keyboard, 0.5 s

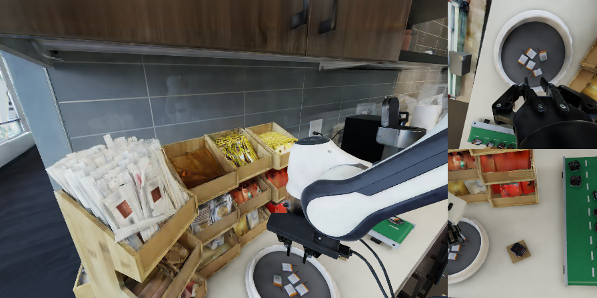R 187 454 386, 1 100 5, -82 -2 57, 39. Camera 528, -1 32 95, 100 4 0

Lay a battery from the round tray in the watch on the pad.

> a27 f1 s12 q10
